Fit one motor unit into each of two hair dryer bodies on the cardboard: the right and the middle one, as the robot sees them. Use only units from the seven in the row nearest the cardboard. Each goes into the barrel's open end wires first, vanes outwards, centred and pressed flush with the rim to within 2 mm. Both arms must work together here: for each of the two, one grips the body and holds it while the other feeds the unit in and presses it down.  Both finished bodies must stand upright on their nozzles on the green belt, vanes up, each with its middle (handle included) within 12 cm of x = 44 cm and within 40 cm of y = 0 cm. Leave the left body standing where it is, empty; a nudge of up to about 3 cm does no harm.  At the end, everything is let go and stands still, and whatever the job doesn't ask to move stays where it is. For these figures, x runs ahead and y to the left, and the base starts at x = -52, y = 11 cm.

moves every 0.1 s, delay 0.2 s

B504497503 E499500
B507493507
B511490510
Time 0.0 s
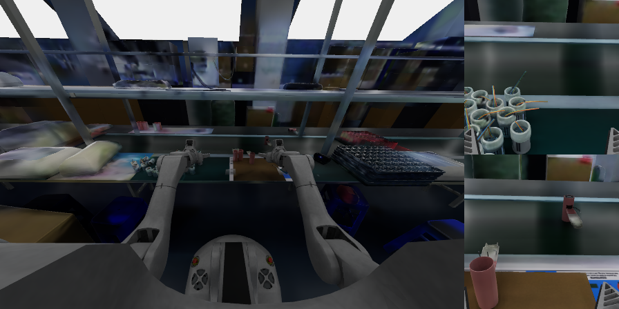C529 R566605445500542591600497502119e559587288 L451606440499543590600498502119e443587284 E500530

B514487511
B516486512
B517485512
B517485512
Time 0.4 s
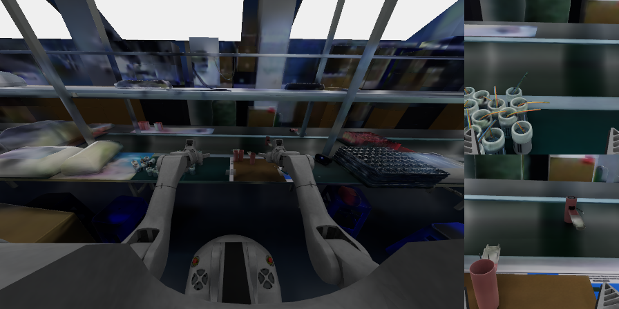C530 R562610439501542591600497501119e552592282 L447611436500543590600498500119e437592280 E500530

B517485513
B517484513
B517484513
B517484512
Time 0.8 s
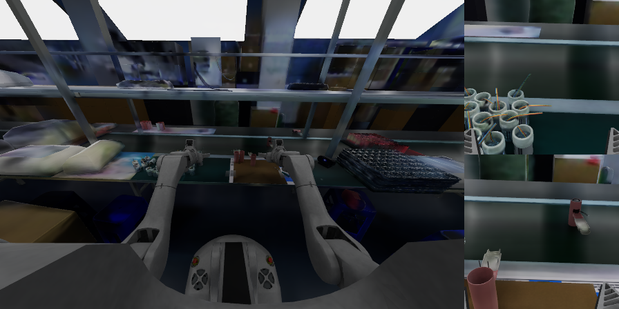C530 R563604447500542591600497501119e554586290 L448605444500543590600498501119e439586287 E500530

B517484512
B517485512
B517485513
B517485513
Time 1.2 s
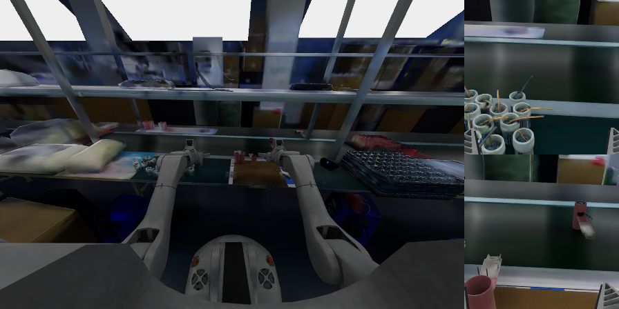C530 R561608444500542591600497501119e552590287 L447609440500543590600498501119e437590284 E500530

B517485513
B517484512
B516484512
B516484512
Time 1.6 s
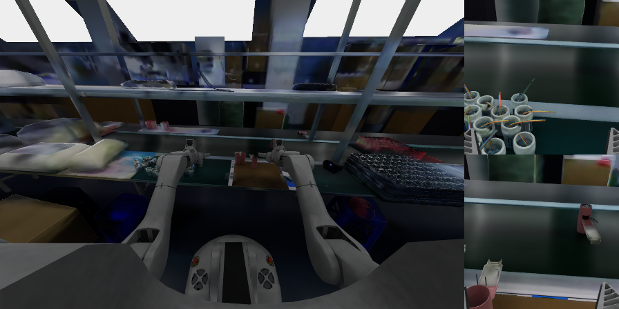C530 R562609443501542591600497501119e553591286 L448610440500543590600498500119e437591284 E500530

B516484513
B517484513
B517485513
B517485512
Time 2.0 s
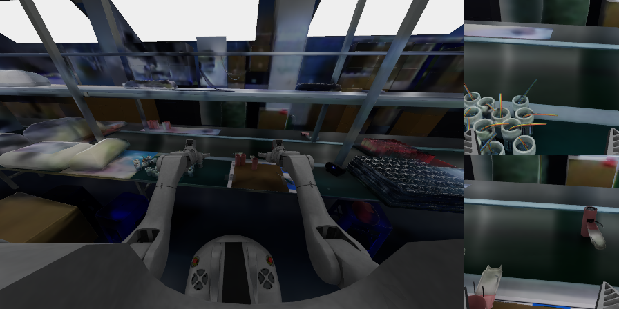C530 R561609444500542591600497502119e552591287 L446610440500543590600498501119e437591283 E500530

B517485512
B517484512
B517484513
B517484513
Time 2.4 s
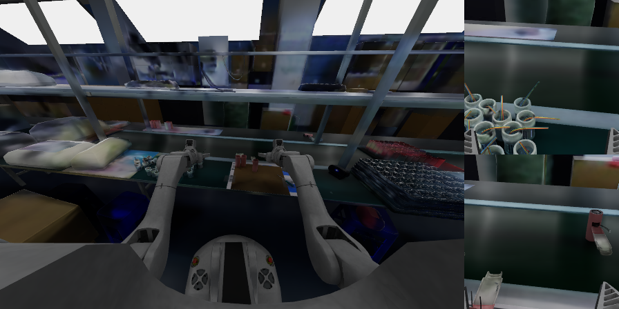C530 R563607444501542591600497500119e553589288 L448608442501543590600498500119e437590285 E500530

B517484513
B516484513
B516485512
B516485512
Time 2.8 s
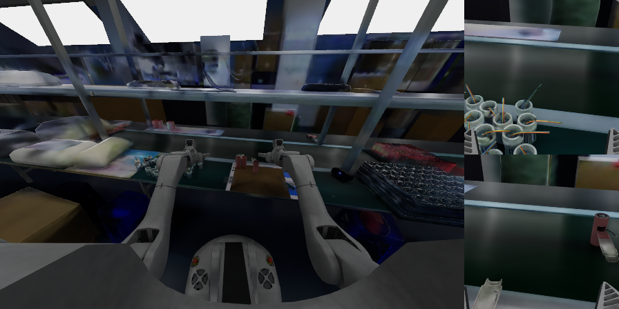C530 R564613443501542591600497500119e553595287 L449614441501543590600498500119e438595285 E500530

B516485512
B517484513
B517484513
B517484513
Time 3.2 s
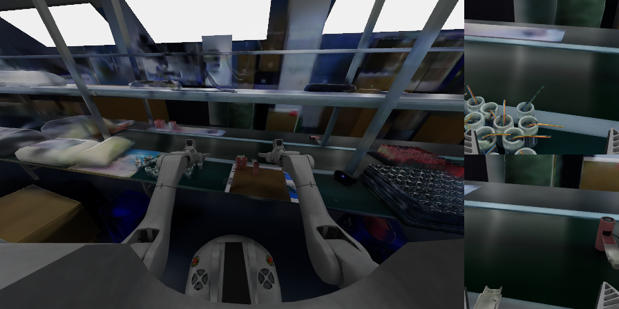C529 R560608446500542591600497501119e552590289 L446609442500543590600498501119e436591285 E500530

B517484513
B517484512
B516484512
B516484512
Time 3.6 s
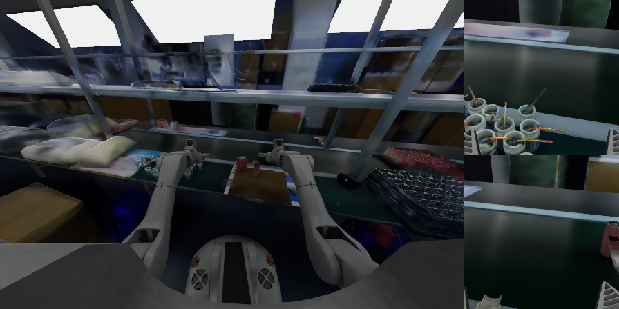C530 R563611445499542591600497503119e557592288 L449611440499543590600498502119e441593283 E500530

B516484512
B516485512
B517485512
B517485513
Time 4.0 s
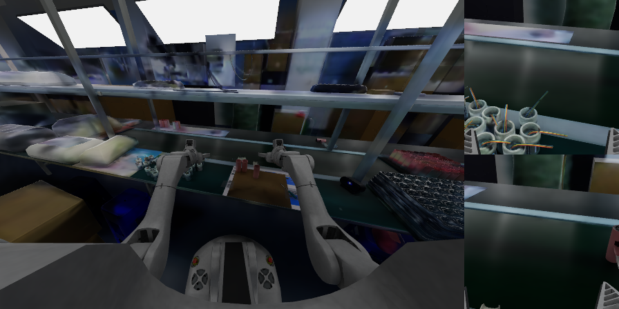C530 R563605445500542591600497502119e556587288 L449606440499543590600498502119e440587284 E500530

B517484513
B516484513
B516484512
B516484512
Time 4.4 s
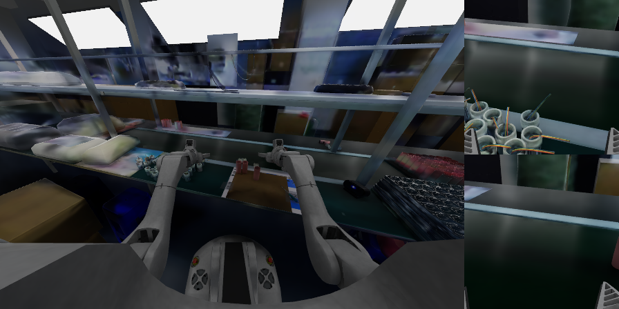C529 R561608444501542591600497501119e552590287 L447609441500543590600498500119e436590285 E500530

B516484512
B517484513
B517484513
B517484512
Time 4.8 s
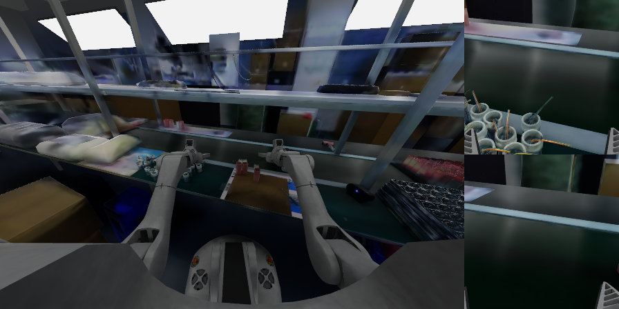C530 R564611444499542591600497502119e557593287 L450612439499543590600498502119e442593282 E500530

B516484512
B516484512
B516485513
B516485513
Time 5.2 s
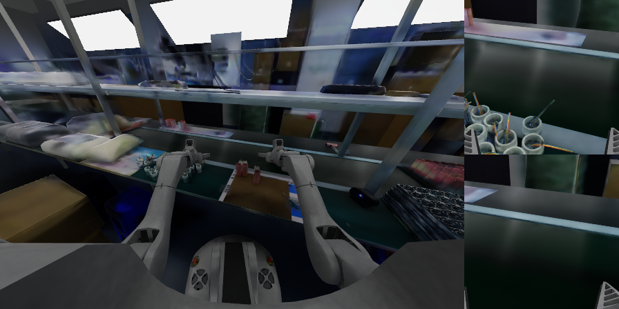C530 R564609445500542591600497502119e555591288 L449610441499543590600498501119e440591285 E500530

B516485513
B516484513
B516484512
B516484512
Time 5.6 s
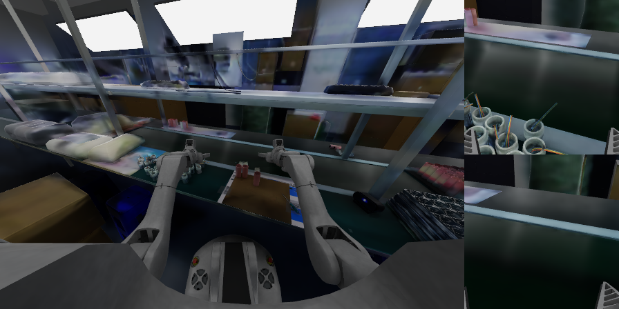C530 R558610449499542591600497502119e551592291 L444611444499543590600498502119e435592287 E500530

B516484512
B517484512
B517484512
B517484513
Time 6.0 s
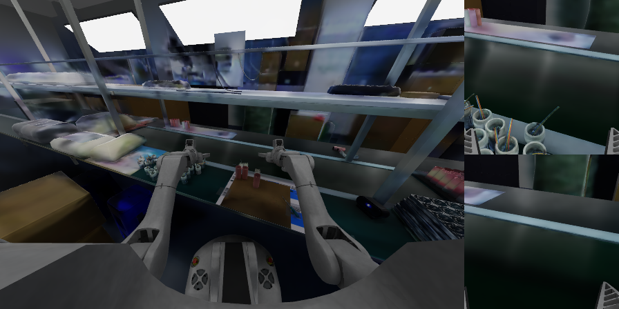C531 R560608439500542591600497501119e551590283 L445609436500543590600498501119e436590279 E500530

B516484513
B516484513
B516484513
B516484512
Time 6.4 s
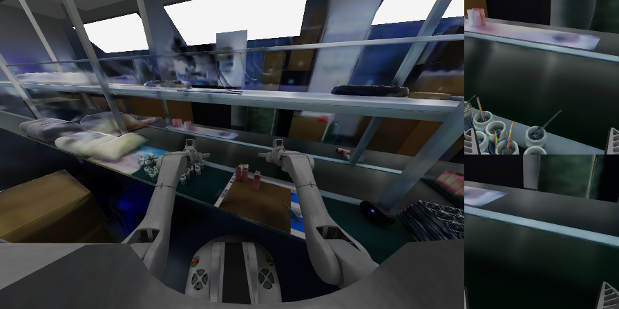C530 R563609445500542591600497502119e555590288 L449609441500543590600498501119e439591285 E500530

B516484512
B516484512
B516484512
B516484513
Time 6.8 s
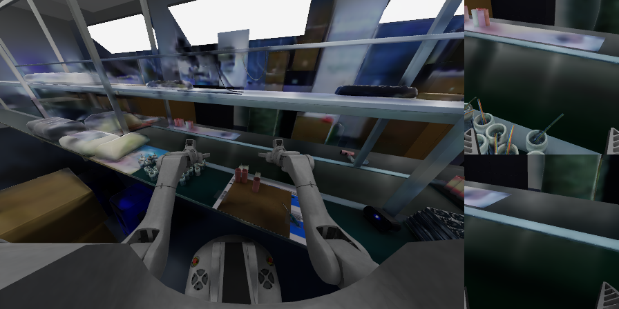C530 R561606443501542591600497501119e552588286 L447607440500543590600498501119e436588283 E500530

B516484513
B516484513
B516484512
B516484512
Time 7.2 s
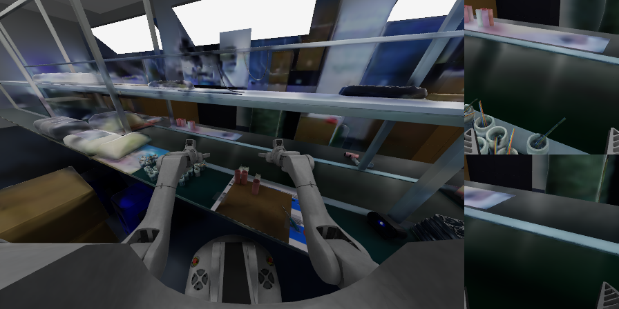C530 R563609443500542591600497501119e554591286 L449610440500543590600498501119e439592283 E500530

B512488509
B509491505
B505494503
hold
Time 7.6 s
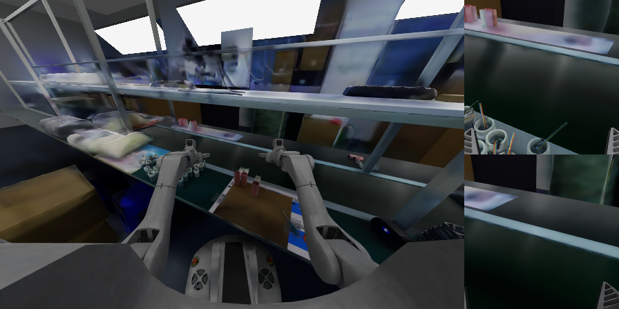C530 R560611440501542591600497500119e549593283 L445612438501543590600498500119e433593281 E500530

hold
hold
hold
R496501488500498500460 L501503494500495500460
R492501476501496500460 L502506489501490501460
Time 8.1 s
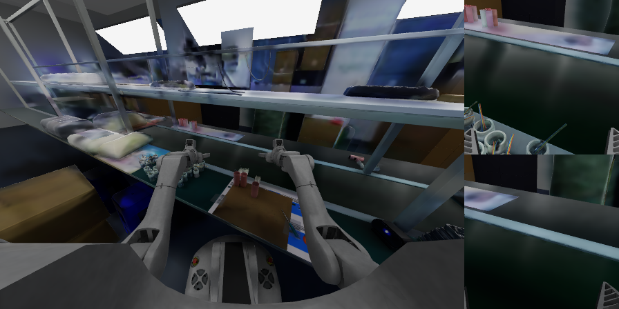C530 R560611439502542591600497500119e549594280 L445612437501543590600498499119e435594280 E500530

R486504456501492501460 L507511479502483501460
R482506442501489501477 L507514473503478501463
R483509435501489501485 L511517469503477500470
R483510435500489501500 L511518469502476500492e538500485
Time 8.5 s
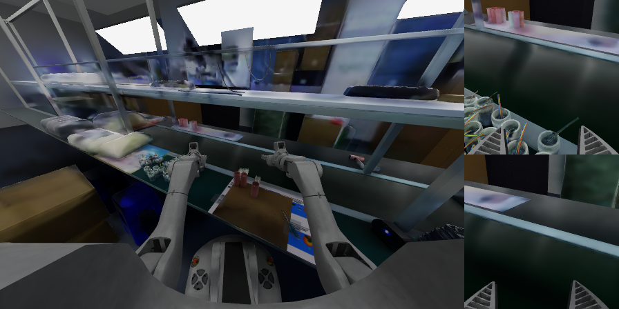C530 R555610425492539592600498509054e553599269 L445614431479540589597501522046e446596276 E500530

R482509435501489501500 L512518469502476500500e529496495
R481506435501489501500 L508517470502476500500
R480508435501489501500 L507525474502478500500
R481507435501489501500 L509528478503480501500
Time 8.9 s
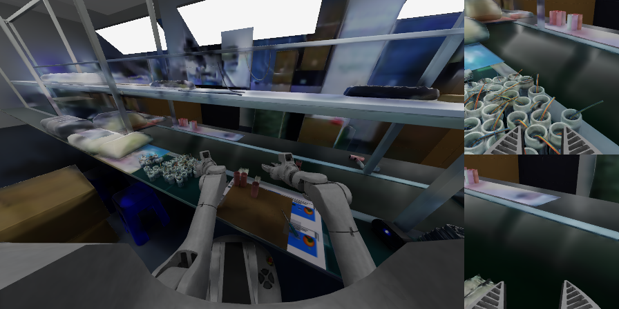C530 R548611400478537590597499524051e560603245 L447622418449537578584501555036e461596273 E500530

R481508435501489501500 L505530491502489501500e499489524
R480508435501489501500 L501531503502497500500
R482527450501491500500 L495524506
R485546465500493500500 L496517504
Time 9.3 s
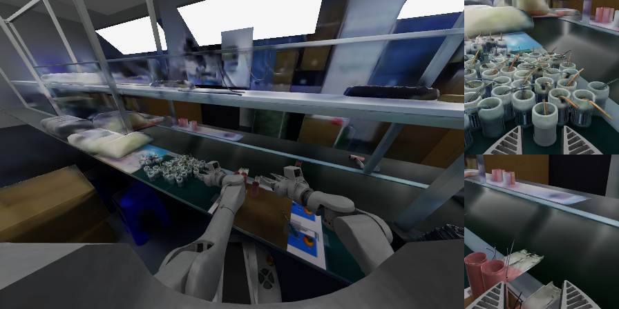C530 R541613375464534587592500539051e565600222 L449634413436535568573501568036e465592278 E500530

R491553484499496500500 L499507504
R496548497 L500502502
R498534503 L500499502
R499523505
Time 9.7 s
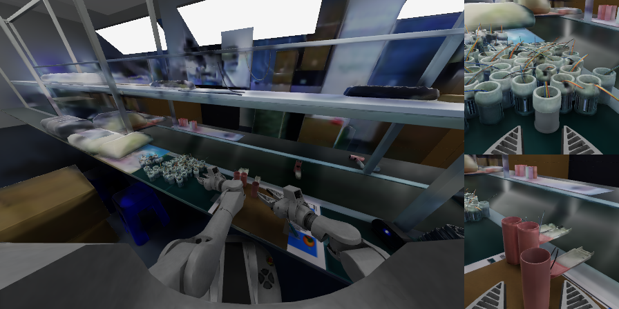C530 R537631367458534584590500544051e566596210 L448639413435534568573501569036e463591281 E500530

R499510504
R500503502 Le495500503
R500499502 Le495500503
L498498500
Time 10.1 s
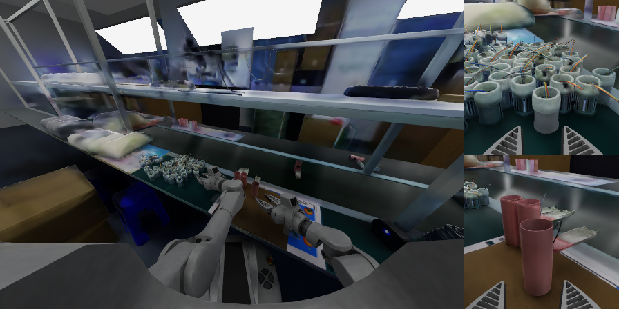C530 R536636367458534584589500545051e565596211 L448639414436535569573500568036e463591281 E500530

hold
hold
hold
hold
hold
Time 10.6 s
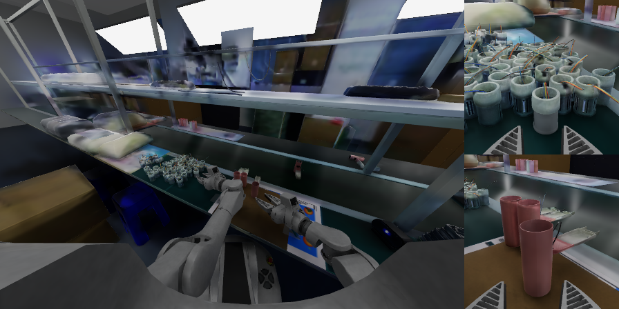C530 R536636368458534584590500545051e565596211 L448639414435534568573500569036e462591282 E500530

hold
hold
R496503508 L494502509
R493507517 L489505518
R491508525 L483507524
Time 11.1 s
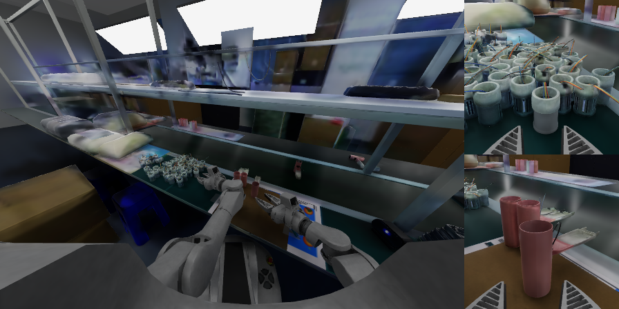C530 R535637369458534584589500545051e565597213 L447639414435534568573500569036e461590284 E500530

R490509528 L482507526500500500500
R492508524 L483505523
R494506520 L486502520
R496504514 L490502514
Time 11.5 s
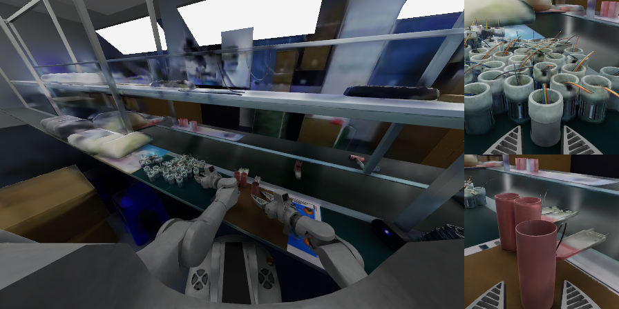C530 R531640378458534584589500545051e563600221 L440643423435535568572501569036e458584293 E500530

R497503510500501500500 L494501510
R499502505 L498499506e497496505
L500499503e498503498
L505500501e498504496
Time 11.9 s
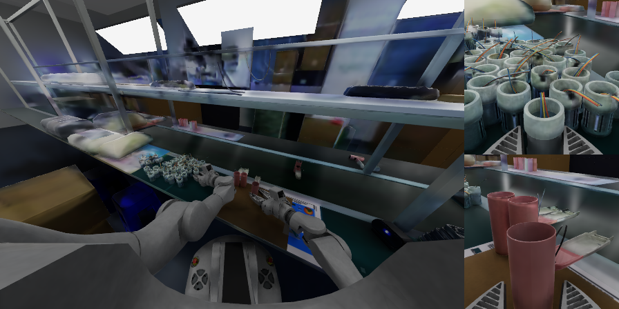C530 R530642382459534585590500544051e562601225 L436644426435534567572500570036e457579300 E500530

L504500501e496503498
hold
L500504498e496503498
L500503499e496503498
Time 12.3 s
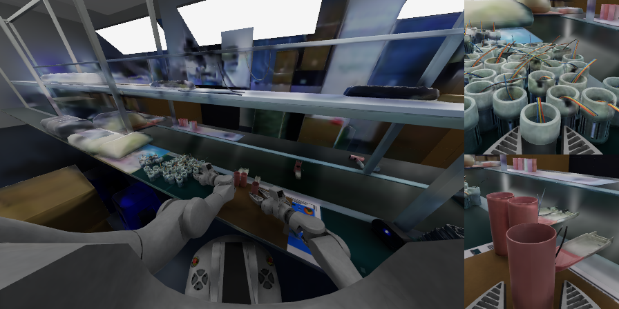C530 R530642382459534585590500544051e562601225 L437643427435534568572500569036e457578300 E500530

L503499501e496503498
L502497502e496503498
L498501499e495503498
Le495503498
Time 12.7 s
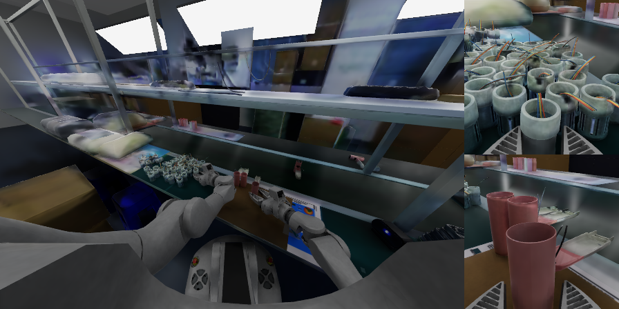C530 R530642382459534585590500544051e562601225 L437644427435534568572500569036e457579300 E500530

Le496503498
Le496503498
Le496503498
Le496503498
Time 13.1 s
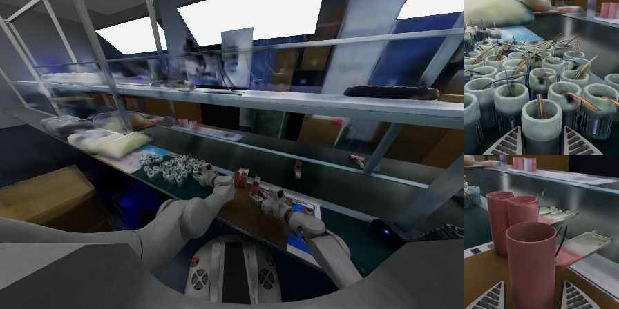C530 R530642382459534585590500544051e562601225 L437644427435534568572500569036e457579300 E500530

Le496503498
Le496503498
Le496503498
R500500500500500500460 L500499500500500500464e500506494
R500500500500500500460 L500499501500501500464e500506494
R500500500500500500463 L504501501500501499470
R500500500500500500463 L496502499500500500470
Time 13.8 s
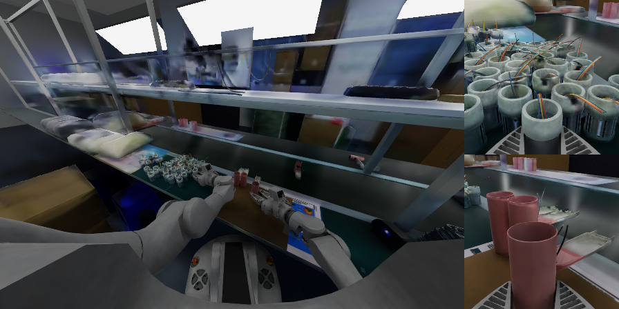C530 R530642382459534585590500544038e561601225 L438644427436535569573500568030e457579300 E500530

R500500500500500500463 L497500499500499500470
R500496500 L504497496
R500492500 L509495491
R500483500 L514485487
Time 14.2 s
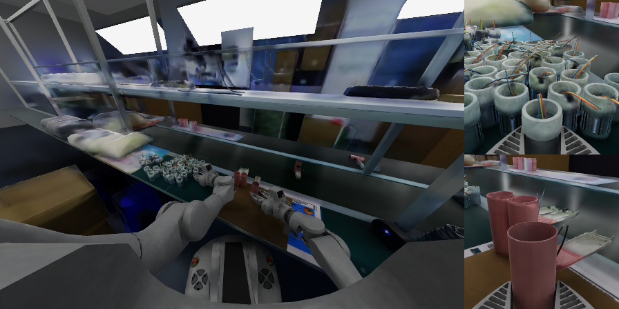C530 R530642382459534584590500544038e562601225 L437644426435535568572500569030e458581297 E500530

R500476500 L515475484
R497468503 L515468494496507507490
R494462506 L514467504492513515490
R492457510 L511471511490516520490
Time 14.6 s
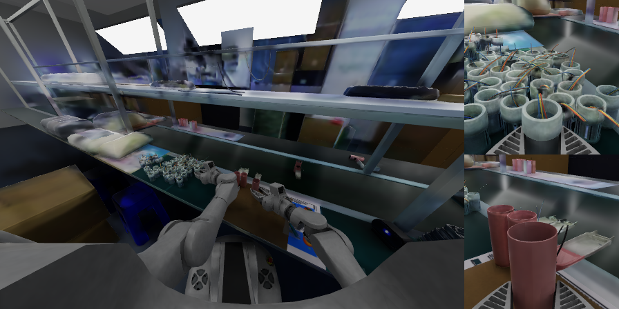C530 R530634383459535584590499544038e562602226 L443634423436533570575504566030e460587289 E500530

R492456511 L509474514490517521490e479505499
R487460516501496501490 L509475515490517522490e476503504
R481464520501493501490 L507475515491516523490
R477473527502489501490 L509473514493515524490
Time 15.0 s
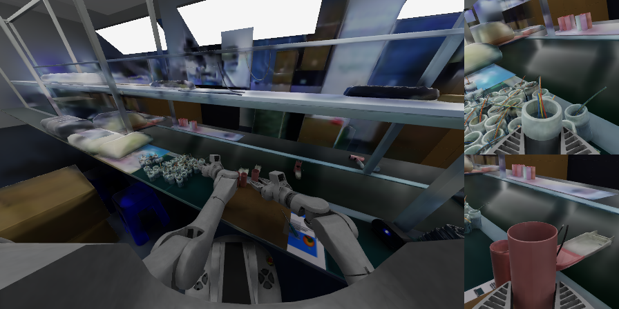C530 R527619387458535584589500545038e563602234 L449623429446527580583535544030e455590286 E500530

R474482531501486501490 L511471515494515524490
R475489534501485500490 L512471514494515525490
R475489535502484500490 L512471512495515526490
R475490535502484500490 L513471511496514526490
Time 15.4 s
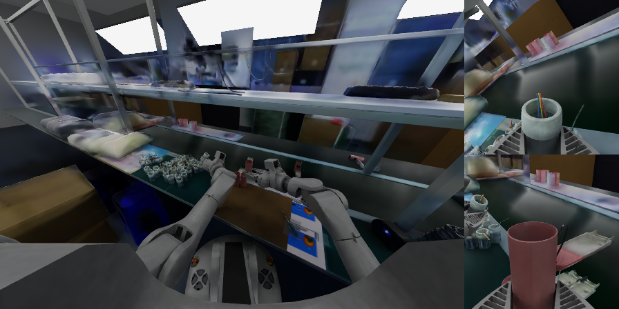C530 R518614398444535575581500559038e567602252 L455614434457519588573566521030e446589290 E500530

R476489535501485500490 L513471510497513526490
R479489531501487500490 L514471509498513526490
R483488527502489501490 L514471508499513527490
R488490520502492501490 L514472506500512527490
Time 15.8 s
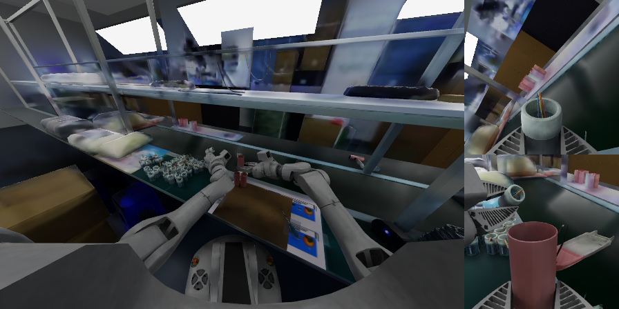C530 R508613410430535562567500575038e570597272 L463605438471511595546588504030e436583296 E500530

R491491514501494501490 L515471505502512527490
R494493507501496500490 L516472504503511527490
R497494502 L516473503503510527490
R498497499 L518473500505510527490
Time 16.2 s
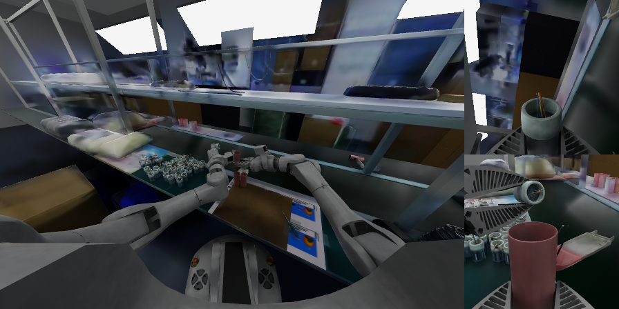C530 R505611416425534557560500580038e570593283 L471596439486502599509600499030e426575303 E500530

R498498498 L518472499506510527490e484478510
R498498498 L519475497507509527490e486481508
R498498498 L523481494507510526490
R498499499 L523482492508509526490
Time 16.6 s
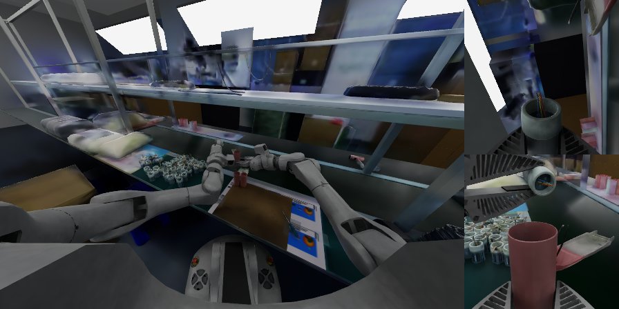C530 R505611416425534557560499580038e570592284 L479587438502492600471595508030e421565308 E500530

R498499499 L521480491509508526490
L521481488511507526490
L520481487512507525490e492488503
L520484485513506525490e492493500
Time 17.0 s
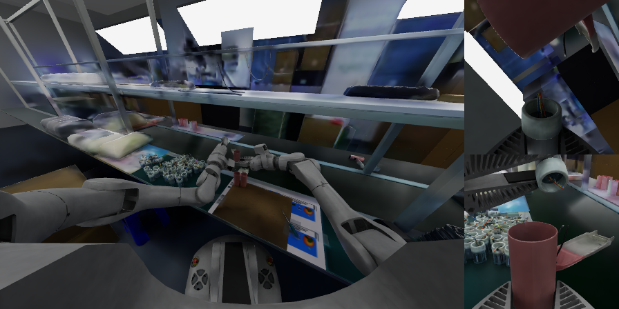C530 R504611416425534556560499580038e570592284 L489582434519484597439576524030e418558311 E500530

L519493482513506525490
L518494480514505524490
L517489479516504524490
L517490477517503523490
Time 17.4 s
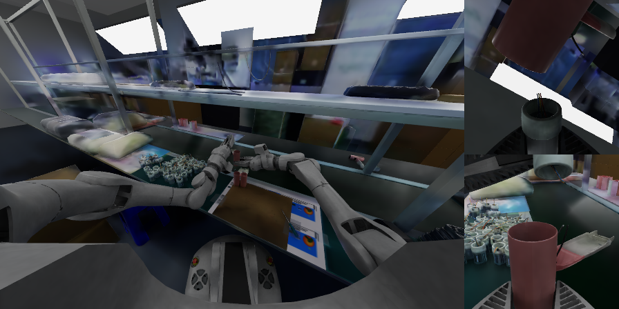C530 R504611416425534556560499580038e570592284 L497576426535474590420543543030e416555312 E500530

L516491476518503522490
L512504481513503516490
L507516487509501511490e503513495
L504522492504501505490e506519494
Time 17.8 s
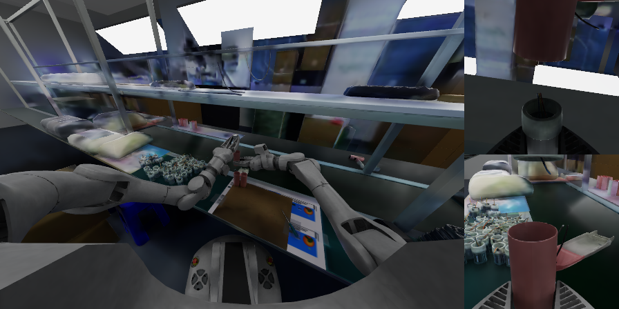C530 R504611416425534556560499580038e570592284 L503572418548466581415506552030e416553313 E500530

L502530495
L502518496
L502507496
L501502497
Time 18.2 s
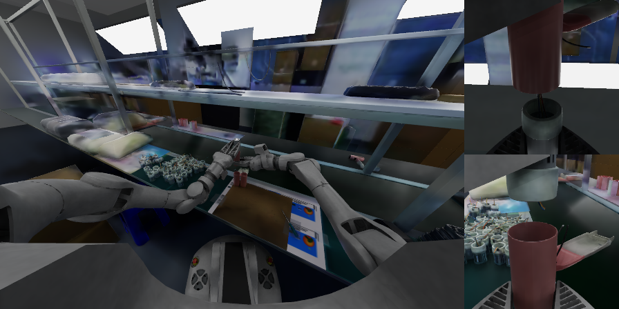C530 R504611416425534556560499580038e570592284 L504580416550466580415499553030e418557312 E500530

L501502497
L501502497
L501502498
L501501498
L502501498
hold
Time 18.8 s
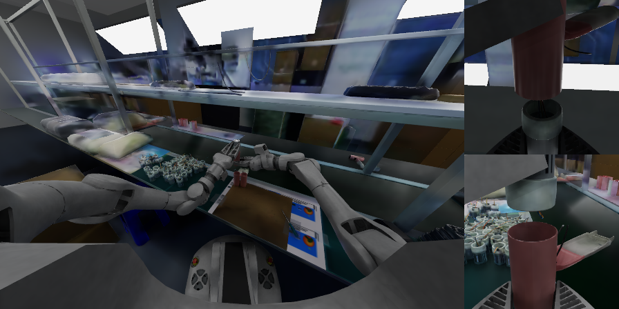C530 R504611416425534556560499580038e570592284 L504580416550466580415500553030e418558312 E500530

hold
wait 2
L500505500
L500510500
L501511500
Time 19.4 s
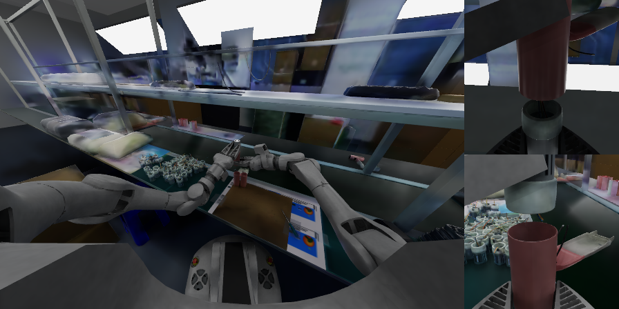C530 R504611416425534556560499580038e570592284 L505580415550466580415501553030e419559311 E500530

L501509500
L500507500
L500506500
L500508501e501510494
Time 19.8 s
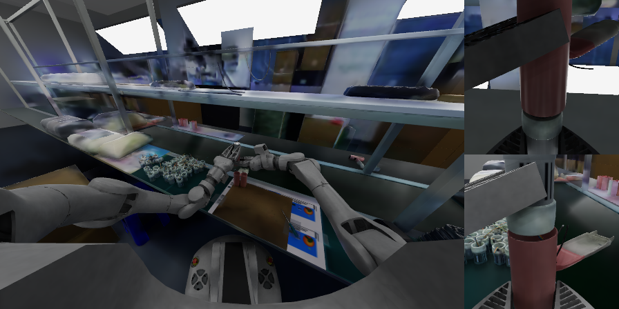C530 R504611416425534556560499580038e570592284 L505584415550466580415501553030e421562311 E500530

L500510501e502512493
L501519498
L502519498
R500497501 L503516498
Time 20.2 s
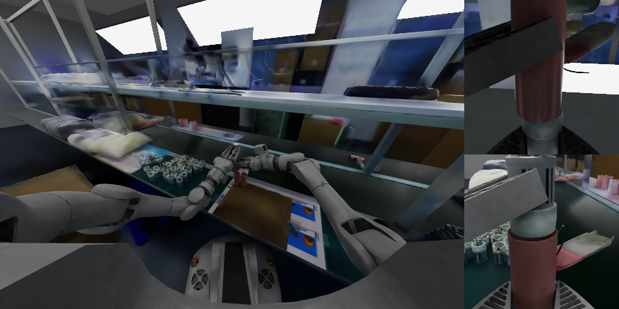C530 R504611415425534556559500580038e570592284 L504586416549464579415501553030e423565309 E500530

R500496501 L503514499
R500495501 L502512499
R501501501 L501503500
R501502500 L501502500
